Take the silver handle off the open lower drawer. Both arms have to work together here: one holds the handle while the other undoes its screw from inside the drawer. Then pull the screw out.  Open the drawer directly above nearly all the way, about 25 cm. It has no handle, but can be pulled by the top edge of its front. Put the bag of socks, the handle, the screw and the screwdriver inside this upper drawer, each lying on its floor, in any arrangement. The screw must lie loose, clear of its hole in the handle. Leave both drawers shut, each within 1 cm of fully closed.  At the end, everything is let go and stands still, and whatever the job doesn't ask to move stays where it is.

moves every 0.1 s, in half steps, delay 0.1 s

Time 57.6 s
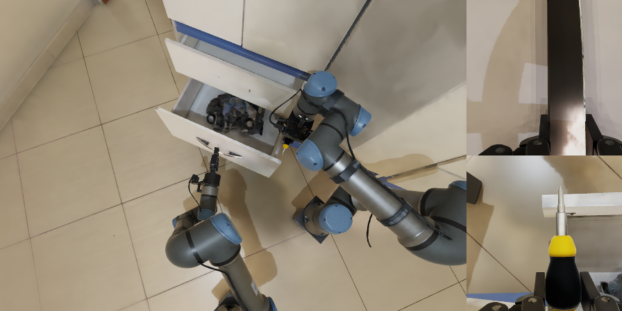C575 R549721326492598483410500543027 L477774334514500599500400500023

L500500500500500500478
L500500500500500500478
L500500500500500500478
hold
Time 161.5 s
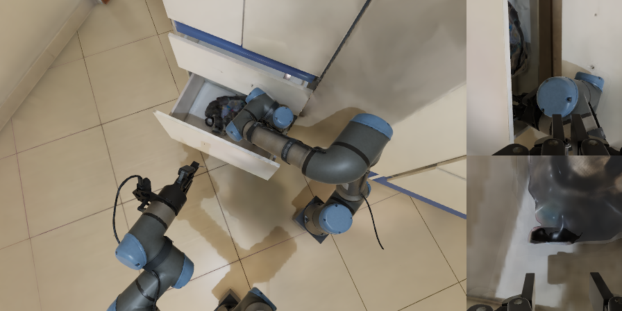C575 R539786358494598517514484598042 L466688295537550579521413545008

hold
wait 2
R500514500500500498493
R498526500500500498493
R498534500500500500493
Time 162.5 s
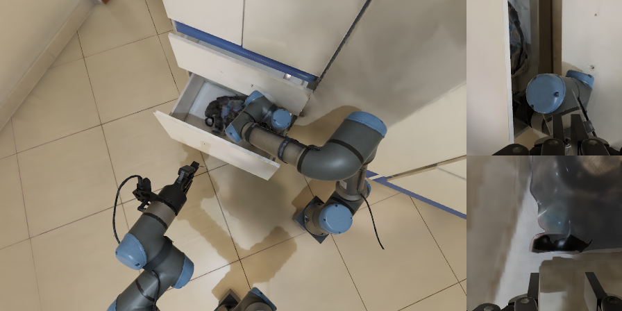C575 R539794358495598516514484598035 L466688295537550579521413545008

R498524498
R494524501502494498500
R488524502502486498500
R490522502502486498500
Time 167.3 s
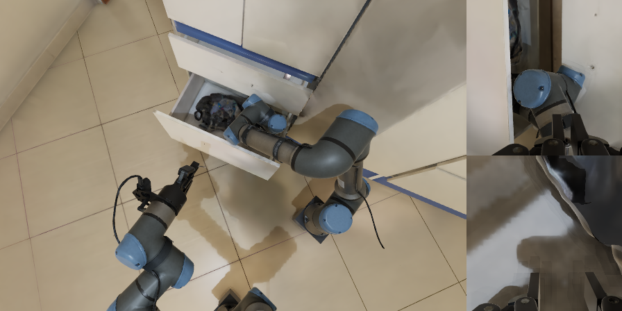C575 R529801367484595528454468583035 L466688295537550579521413545008

hold
hold
hold
R486500502
R474502504498496498500
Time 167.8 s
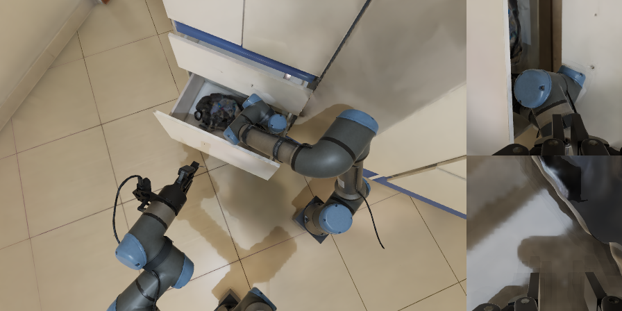C575 R529800368484595529455467583035 L466688295537550579521413545008

R466504505
R468504503498494498500
R478502501
R478500503500496500500
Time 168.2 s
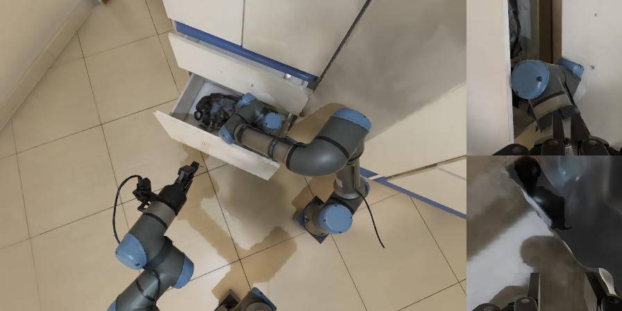C575 R523801368485595527453469582035 L466688295537550579521413545008

R475500506498494500500
R467500509498492498500
R467500509496492499500
R473500506498494498500
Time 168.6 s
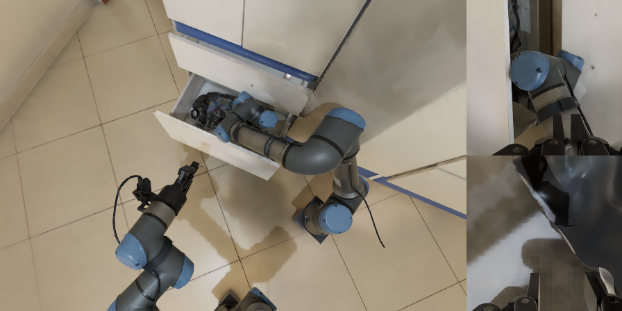C575 R518801370484595525449470581035 L466688295537550579521413545008

R477500508
R481502507502496500500
R481500511
R481500509502496502500
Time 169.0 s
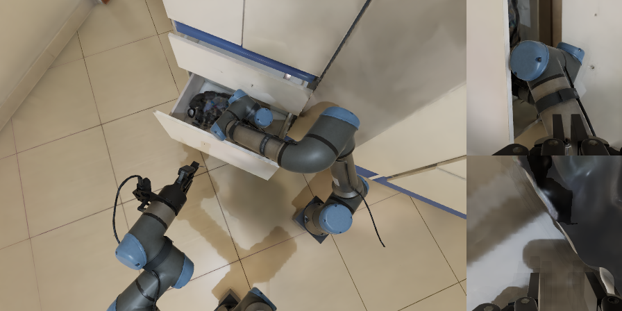C575 R515801371484596525447471580035 L466688295537550579521413545008

R483488511509494507500
R485476508516490514500
R487474508516490514500
R485470506514492514500
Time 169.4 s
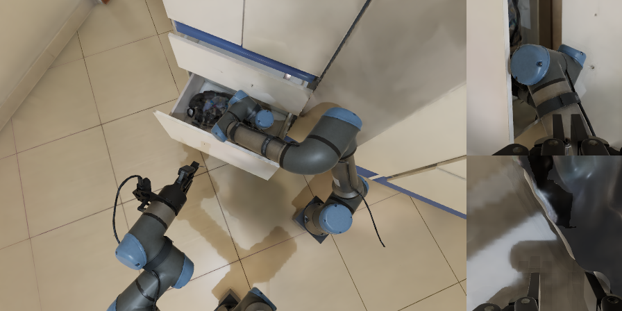C575 R513799372478593530445463575035 L466688295537550579521413545008

R483470509516492514500
R483470507514494512500
R483472507514492512500
R483470507516492514500
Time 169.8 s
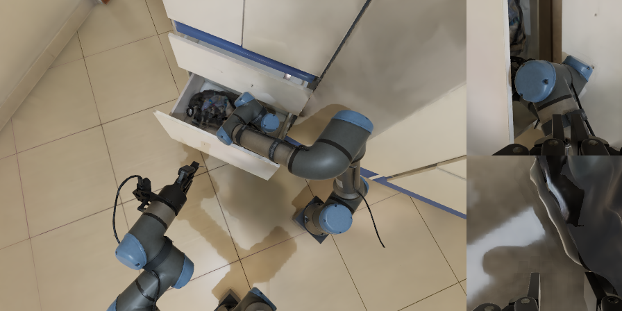C575 R512795373473589536445455570035 L466688295537550579521413545008

R483470507515492516500
R483470509514492514500
R485468508515490516500
R485470506514492514500
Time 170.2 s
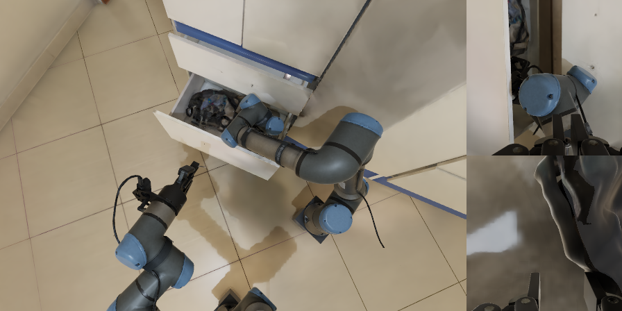C575 R511791374465584542445446563035 L466688295537550579521413545008

R486470504515494516500
R486468504515496516500
R486468504514496514500
R490482504507498507500
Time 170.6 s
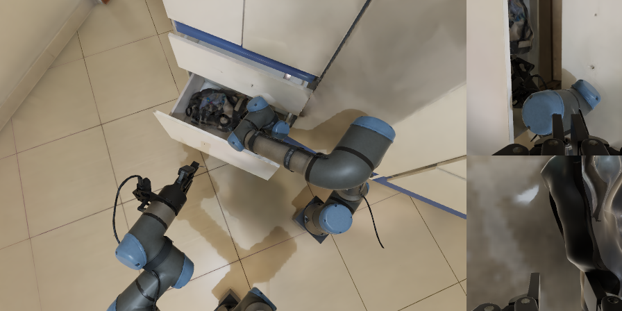C575 R510785375456576548449435556035 L466688295537550579521413545008

R492492501
R492494501
R492494501
R492494501
R492494501
R492494501
R492494501
R492494501
R492494501
R492494501
R492494501
R492494501
R490482504507498507500
R486470504512498514500
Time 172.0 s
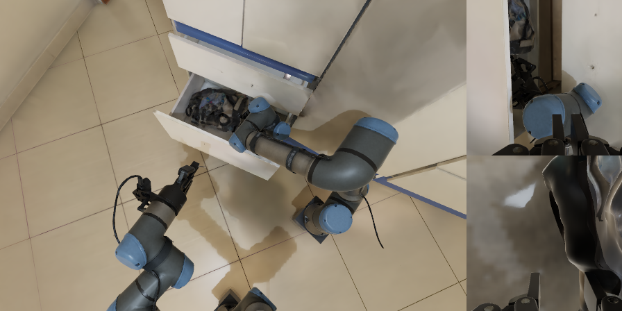C575 R510785375455575549449434555035 L466688295537550579521413545008

R486472504512498512500
R486472504514500514500
R487470506516500514500
R486472504514500514500
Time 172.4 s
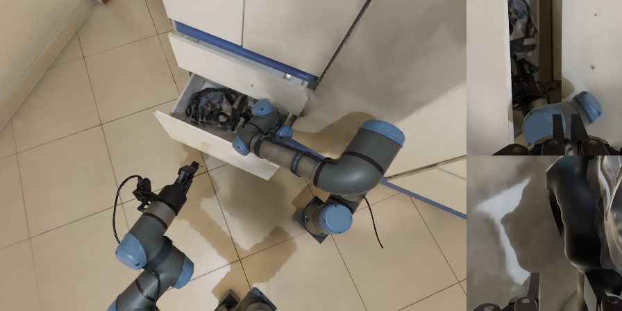C575 R509781376450568554454426549035 L466688295537550579521413545008

R486472504512498514500
R486470504515498516500
R486472504514498514500
R486474504512500512500
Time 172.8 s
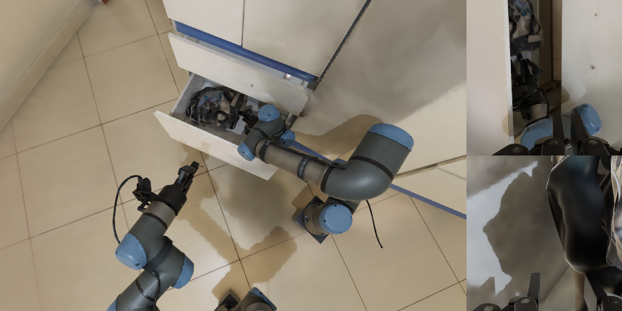C575 R507775377444557560461417541035 L466688295537550579521413545008

R487474506512500512500
R488474504512500512500
R486476504512498512500
R485474506512498514500
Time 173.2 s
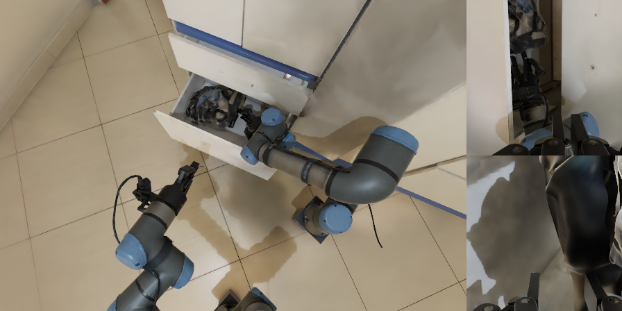C575 R505772378441549564466413536035 L466688295537550579521413545008

R487478506510498513500
R487478506510498511500
R485476504510496513500
R486478504510496511500
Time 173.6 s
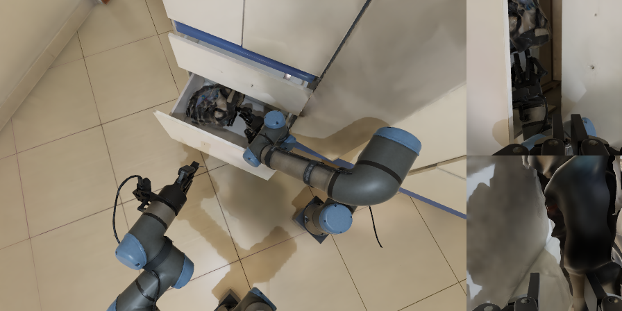C575 R502767380436539566473408529035 L466688295537550579521413545008

R486478504508498511500
R485476506508498511500
R487478506508498511500
R485480504506496509500
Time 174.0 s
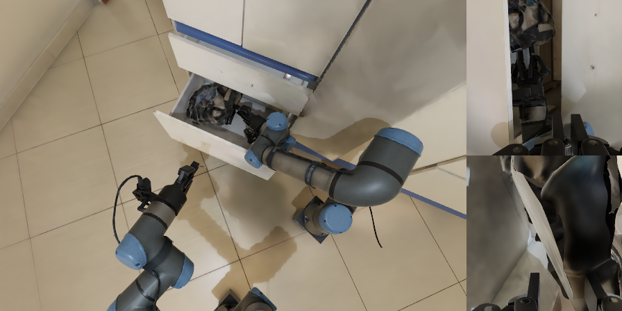C575 R500764381433532567479405525035 L466688295537550579521413545008

R485480506506496509500
R485482506505496507500
R483480507506496509500
R481480507506496509500
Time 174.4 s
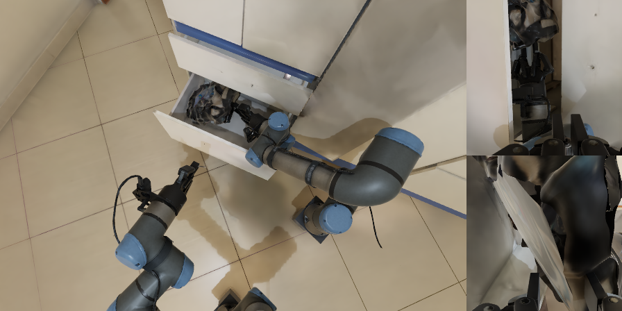C575 R498761382430526567483404521035 L466688295537550579521413545008

R483482507506496509500
R485486506503498504517
R485486506500500500517
R481480511500500500535
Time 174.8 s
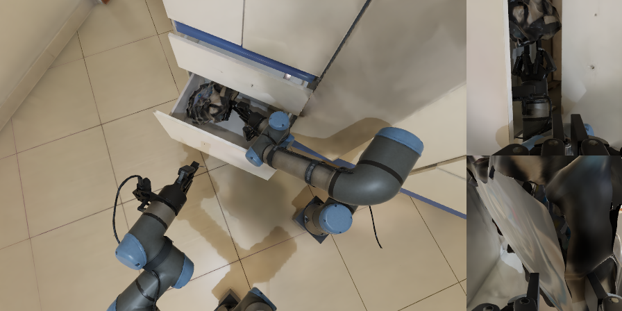C575 R495757383429522566486403518047 L466688295537550579521413545008

R486478512500500500523
R486476514500500500536
R484478517500500500524
R490486512500500500518
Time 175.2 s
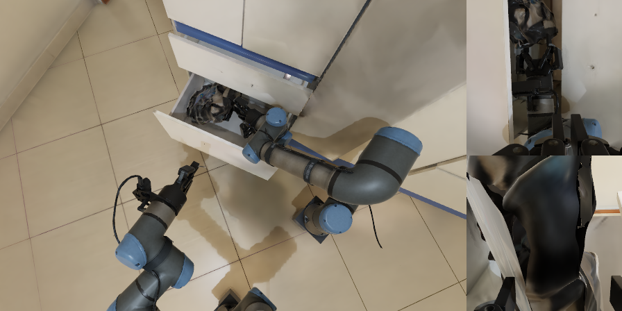C575 R492753386429523566486403518080 L466688295537550579521413545008

R495494505500500500508
hold
hold
hold
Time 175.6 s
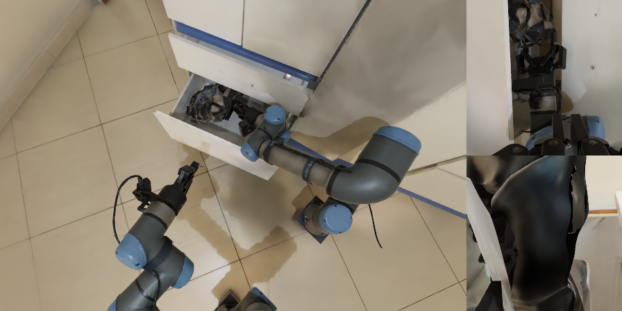C575 R492753386429523566486403519088 L466688295537550579521413545008

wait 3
R494502503494496487500
R488508504485492472500
R485512506480490463500
R486516504482492464500
R490512504488494476500
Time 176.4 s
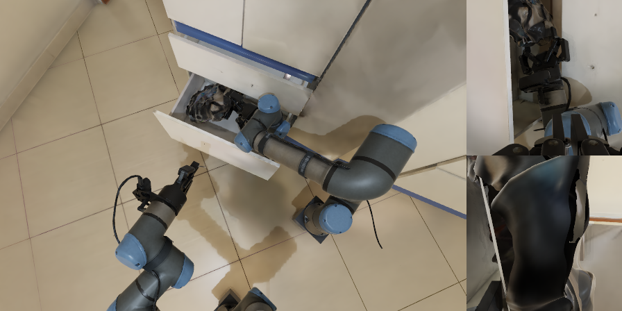C575 R490754387431540561470408526088 L466688295537550579521413545008

R490512502493496483500
R490512502494496487500
R490512502494496487500
R492512501494496489500
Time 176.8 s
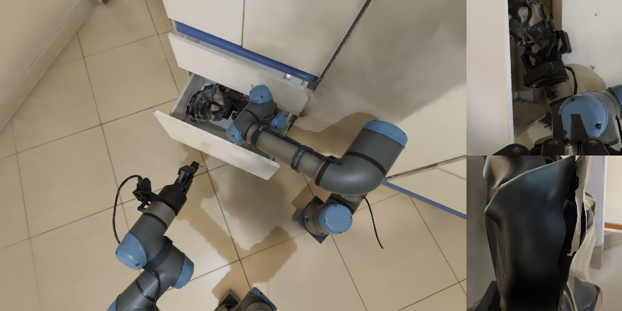C575 R487755387435552556457414529088 L466688295537550579521413545008

R494512501496496490500
R494510503496496490500
R496508501497496492500
R496508501497498494500
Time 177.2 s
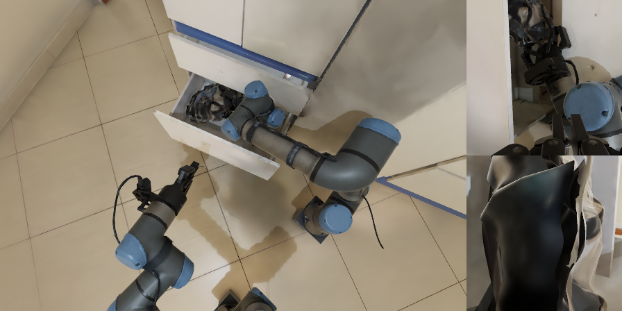C575 R486756388437556553452418530088 L466688295537550579521413545008

R496508501497498496500
R494508503497498494500
R496508501497498494500
R496508501497498494500
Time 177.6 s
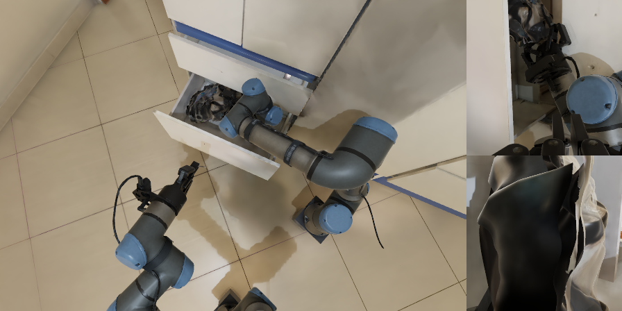C575 R485757388438559551449419531088 L466688295537550579521413545008

R496508501
R496508501499498496500
R498508500499498494500
R496508501497498494500
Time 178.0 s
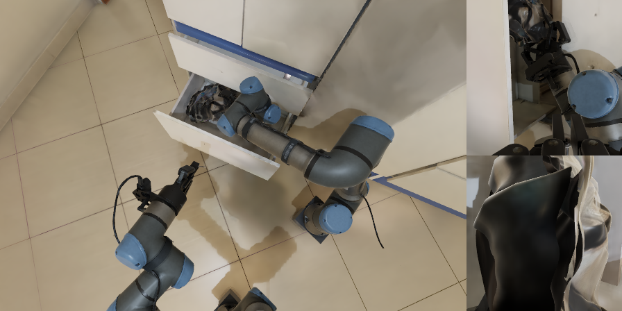C575 R485758388439561550447421531088 L466688295537550579521413545008

R496508501497498494500
R496508501
R496508501497498494500
R496508501
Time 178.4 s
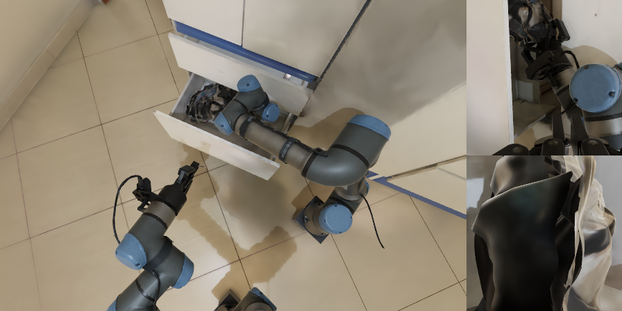C575 R484759388440563549445423531088 L466688295537550579521413545008

R496506499
R500506498500498498460
R500504500500498498460
R500504500500498498460
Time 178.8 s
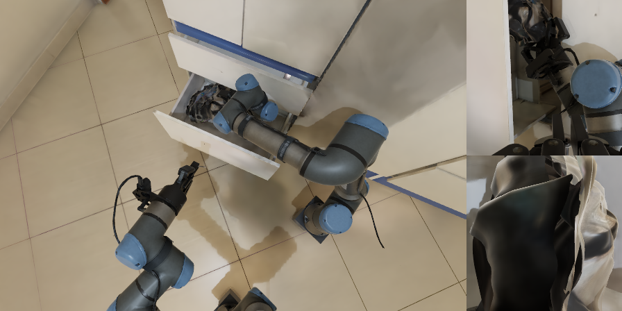C575 R484759388440564548443424531073 L466688295537550579521413545008

R500504500500500500460
R500506498500500500460
R500506498500500500460
R500502498500500500460
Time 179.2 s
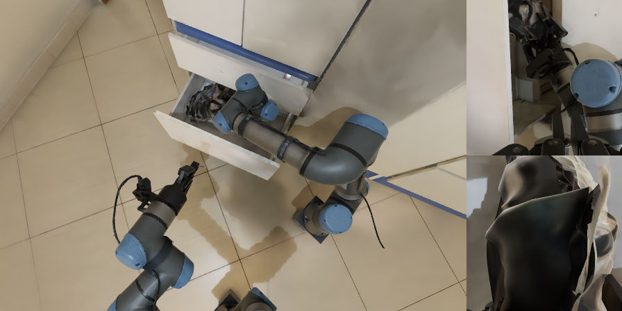C575 R483759388440564548443424531060 L466688295537550579521413545008

R502502498500500498460
hold
hold
hold
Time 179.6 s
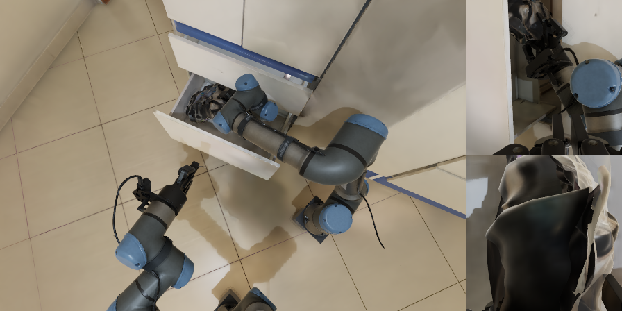C575 R483759388440564548443424531060 L466688295537550579521413545008

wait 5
R500494490495506505490
R503488481489512510490
R504480473486516514490
R504482485492512511490
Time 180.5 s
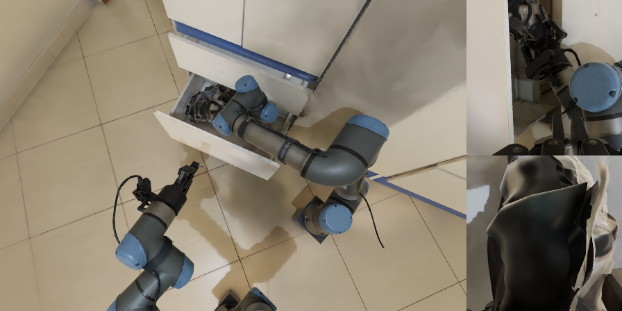C575 R484759386441565548447424537060 L466688295537550579521413545008

R503480483492512511490
R503478483490514512490
R504472475486518514490
R504480485491512509490
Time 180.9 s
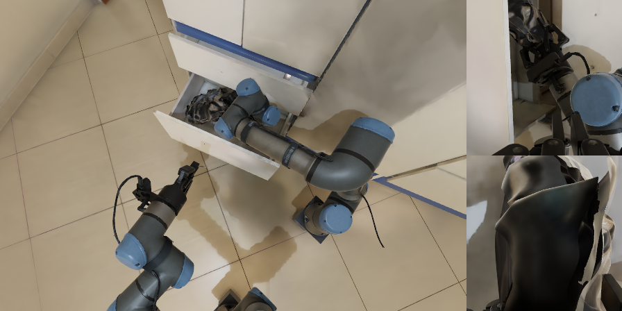C575 R485756382440564548456423547059 L466688295537550579521413545008

R506480485491512509490
R506478485490514512490
R507474481486518514490
R509474480484520517490
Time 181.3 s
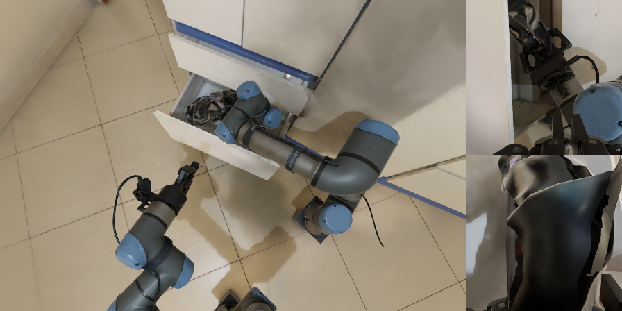C575 R486753379441564549465425556058 L466688295537550579521413545008

R511474478484520517490
R509476480486518514490
R509476480486516514490
R509476480484518515490
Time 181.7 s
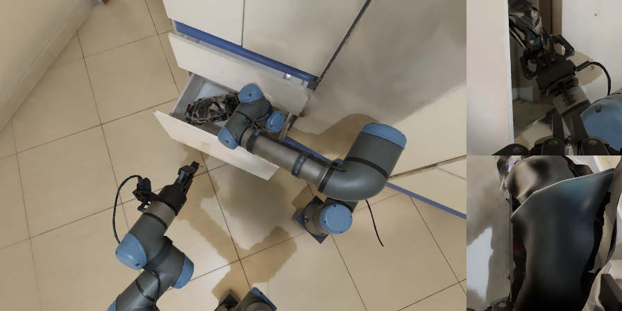C575 R487750374441564549480429567057 L466688295537550579521413545008

R509476482484516515490
R509476482486516514490
R509474482486516514490
R509474480486518514490
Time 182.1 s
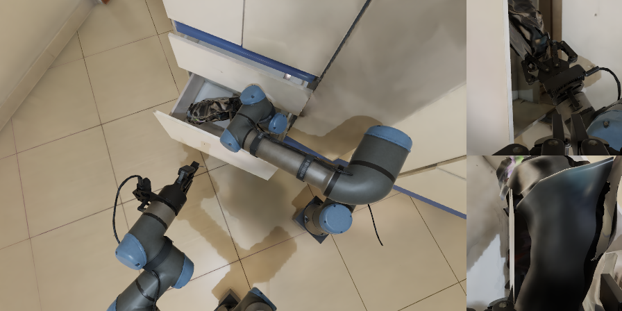C575 R489746370440564549493435576057 L466688295537550579521413545008

R507472483486514512490
R505470483487510510460
R503466483489508510460
R500462486491508509460
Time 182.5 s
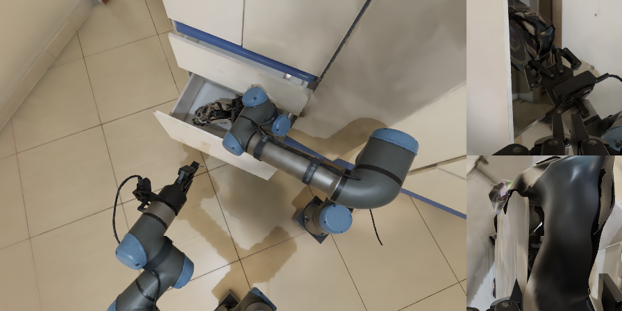C575 R491743367440565548503442581054 L466688295537550579521413545008

R500470490493506507490
R499470494495504505490
R497468492496502503490
R496460490496500503490
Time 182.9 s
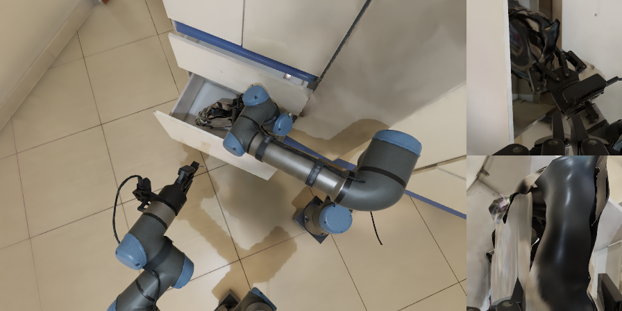C575 R491738365440565547506446584053 L466688295537550579521413545008

R496460490494500503490
R497464492494500503490
R497464492494500503490
R497464492
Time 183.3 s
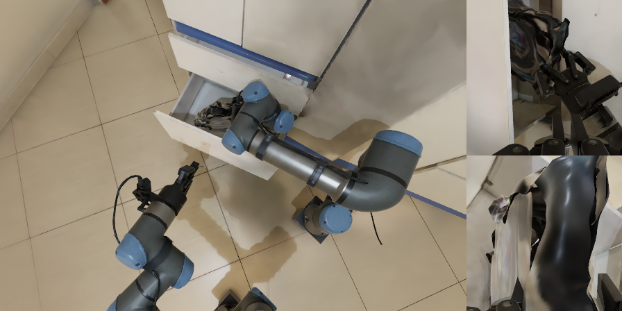C575 R490733363440567544506449586053 L466688295537550579521413545008

R496460490497500505490
R496460490497500505490
R496462490495500505490
R497474496
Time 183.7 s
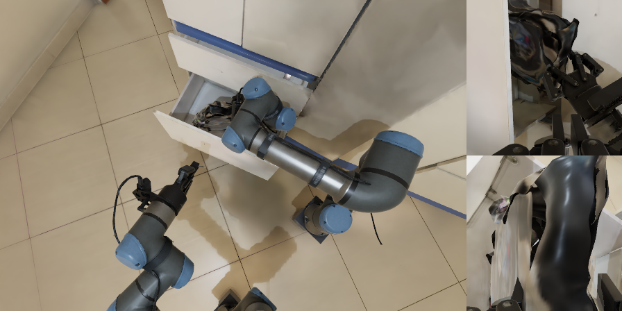C575 R490727361439567542506452587053 L466688295537550579521413545008

R498486500
R500492502
R498492502
R498494502
R498494502
R500494502
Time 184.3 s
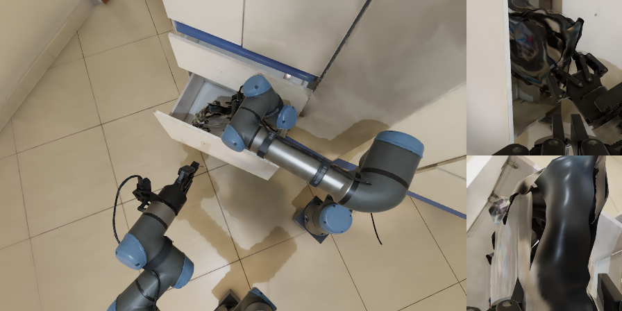C575 R489726361438567541507453588053 L466688295537550579521413545008

R500496502
hold
hold
hold
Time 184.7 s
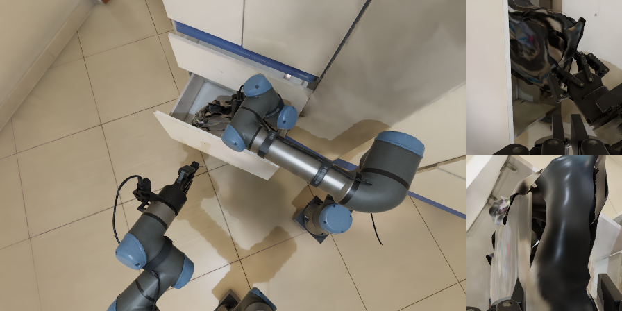C575 R489725361438567541507452588053 L466688295537550579521413545008

hold
R501488496502498500490
R503478493506496499490
R502468489508492499490
R502466489508492501490
R500466490506492501490
R502466489508494501490
